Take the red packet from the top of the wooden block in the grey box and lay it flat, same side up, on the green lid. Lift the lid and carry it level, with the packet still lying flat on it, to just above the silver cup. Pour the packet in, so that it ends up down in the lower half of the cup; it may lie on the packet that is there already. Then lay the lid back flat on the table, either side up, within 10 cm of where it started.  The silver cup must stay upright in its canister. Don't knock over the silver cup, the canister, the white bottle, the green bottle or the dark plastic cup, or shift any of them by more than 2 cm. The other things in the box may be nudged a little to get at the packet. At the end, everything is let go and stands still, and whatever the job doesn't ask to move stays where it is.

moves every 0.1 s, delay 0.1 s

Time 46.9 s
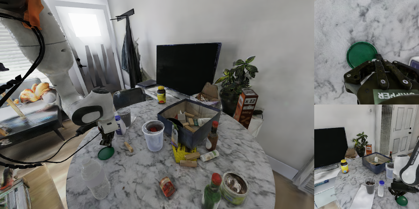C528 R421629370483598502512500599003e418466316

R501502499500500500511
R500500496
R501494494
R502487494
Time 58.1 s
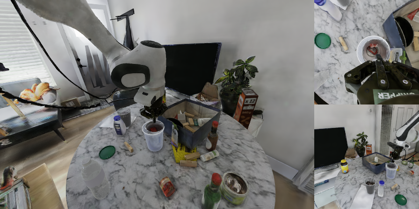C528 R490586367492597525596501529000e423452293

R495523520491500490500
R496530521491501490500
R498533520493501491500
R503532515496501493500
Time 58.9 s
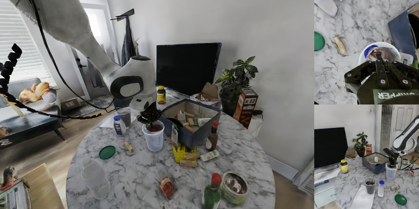C528 R486599372499599516595496531000e424457302

R507514511500501497500
R506512511
R505512512
R505512511
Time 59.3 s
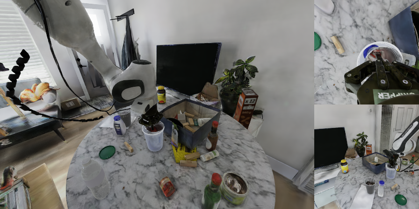C528 R486602372500599515595495530000e425459304

R505512511
R505510511
R506509511
R506507511
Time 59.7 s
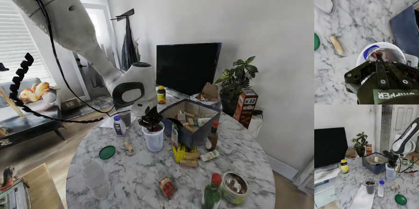C528 R486604372501599514595495530000e425460305

R506505511
R505504510
R505504510
R504504508
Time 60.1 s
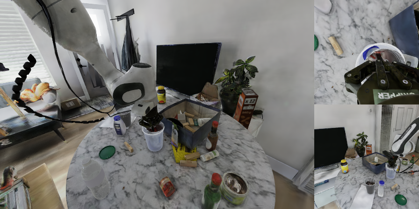C528 R487605373501599515595494530000e426460306

R503503506
R502502503
hold
hold
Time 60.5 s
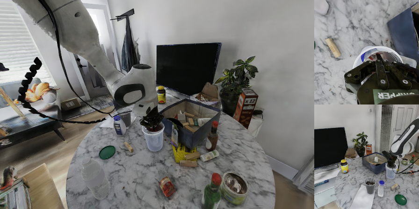C528 R488606374502599515595493530000e426462307

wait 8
R499497499
R499494499
R499490498
R499486498
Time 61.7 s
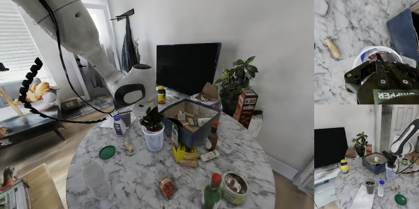C528 R488606375503599516595493529000e426462307

R499486497
R498488496
R497492496
R496495496
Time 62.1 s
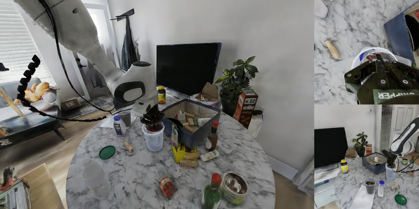C528 R489603376503598517595492529000e426461306

R495497497
R495497498
R495497498
R495497498
R495497498
R495497498
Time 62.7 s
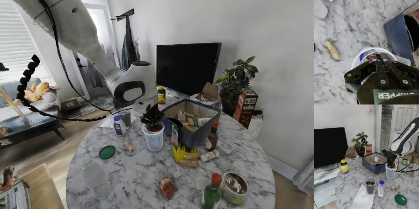C528 R488603376503598517596492529000e426461306

R497497498
R499497498
R501498498
R501499498
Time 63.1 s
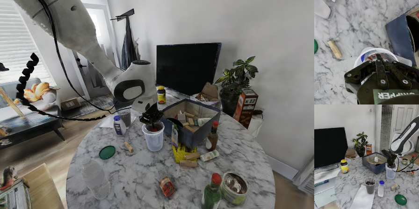C528 R487602376502599516595493530000e425460306

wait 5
R500501501
R500501501
R500502502
R501503502
R501505502
R501506502
R501508502
R501510502
R501511503
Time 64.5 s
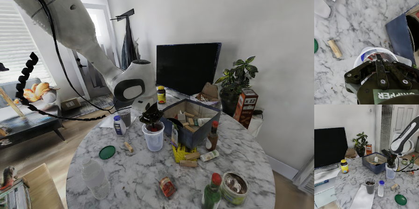C528 R487602376502599515595493530000e425460306

R501511503
R502510504
R502508505
R503507505
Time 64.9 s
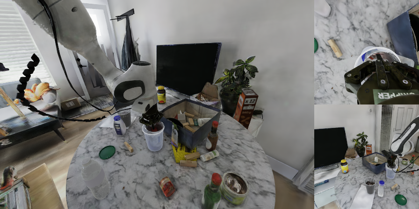C528 R487604375502599514595494530000e425461306

R503506506
R503506506
R503506506
R503505505
R502503503
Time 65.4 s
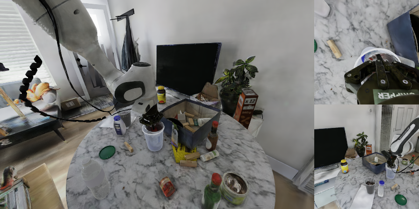C528 R487605376502599515595493530000e425461307

R502501501
hold
R501498500
R500498499
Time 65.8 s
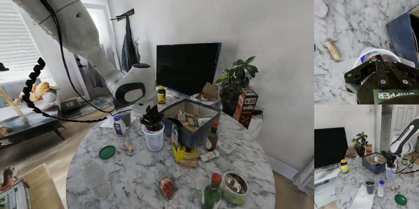C528 R488606377503599515595493529000e426462308

hold
hold
hold
hold
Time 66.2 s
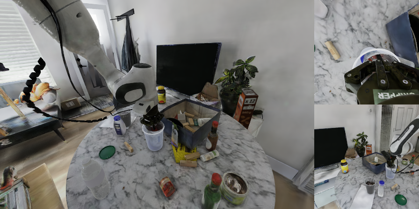C528 R488606377503599515595493529000e426462308

hold
hold
R499499499
R499500499502500501500
R499502499504500502500
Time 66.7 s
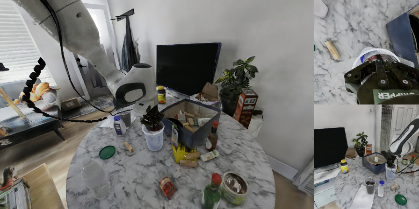C528 R488606377502599516595493530000e426462308

R500503498505500503500
R501505496505500503500
R500506496505500503500
R500507496505500503500
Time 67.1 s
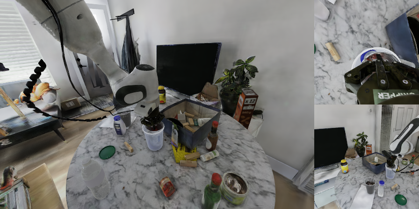C528 R488606377499598521595495529000e429462306

R499508497504500503500
R499509497503499503500
R499511497502499502500
R498511498502500502500
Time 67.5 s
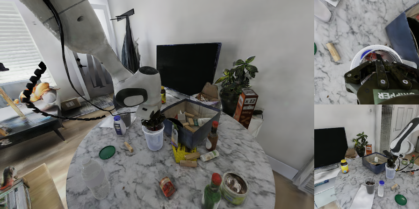C528 R488607376496597526595496529000e432462304

R499510499
R499508499
R499507499
R499506500
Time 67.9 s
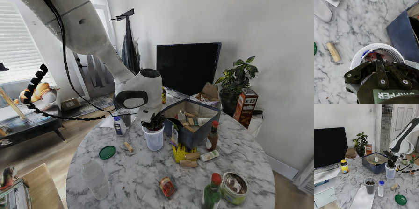C528 R488608376494596528596497530000e434463303

R499506500
R500506500
R500504500
R501502500
